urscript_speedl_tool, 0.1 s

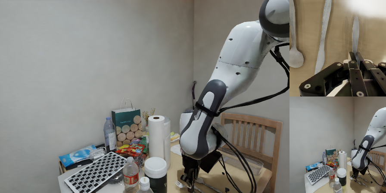R 181 497 547, 0 100 -4, -71 -2 -70, 7. Camera 539, -1 15 99, 100 4 0

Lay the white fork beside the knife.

speedl(in_tool([0.016, -0.006, 0.037, 0.00, 0.00, 0.12]), a=5)
rq_move(255)
